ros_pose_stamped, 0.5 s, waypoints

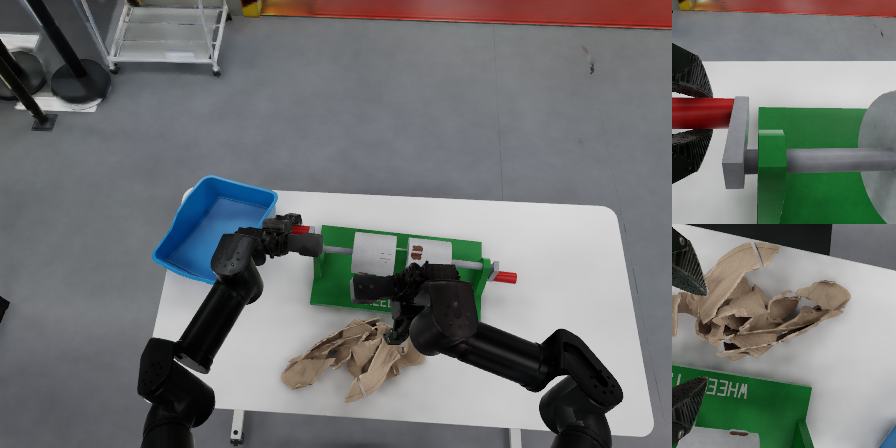R 435 -78 191, 2 28 -96, 100 6 4, 75. L 702 122 82, 51 -28 -81, -82 11 -56, 27. Camera 79 2 1354, 45 2 -89, -1 -100 -2
right_pose: {position: {x: 0.4350, y: -0.0775, z: 0.1913}, orientation: {x: -0.677, y: -0.722, z: -0.109, w: 0.090}}
right_gripper: {position: 0.0748}
left_pose: {position: {x: 0.7024, y: 0.1219, z: 0.0816}, orientation: {x: -0.604, y: 0.736, z: -0.283, w: 0.114}}
left_gripper: {position: 0.0269}

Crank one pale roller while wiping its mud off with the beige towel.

right_pose: {position: {x: 0.4291, y: -0.0647, z: 0.1794}, orientation: {x: -0.657, y: -0.743, z: -0.087, w: 0.095}}
right_gripper: {position: 0.0752}
left_pose: {position: {x: 0.7002, y: 0.1246, z: 0.0785}, orientation: {x: -0.607, y: 0.736, z: -0.278, w: 0.112}}
left_gripper: {position: 0.0000}
